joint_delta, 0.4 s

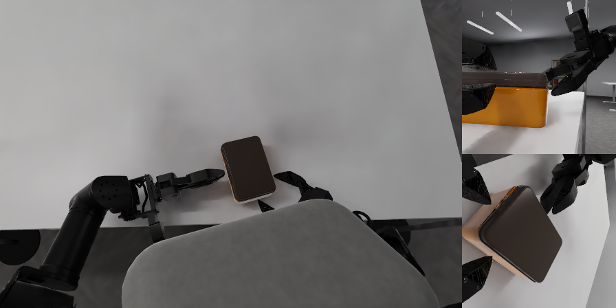R joints 32 -23 8 -119 7 13 38, 302 -86 50, 50 68 -53, 82 -58 3, 76. L joints -6 28 -19 -71 -105 -58 48, 338 39 79, 23 -97 0, 0 0 -100, 17. Camera 145 15 885, 29 -1 -96, -3 -100 0

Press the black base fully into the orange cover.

R500500500500500500500499 L542576514284434563439499
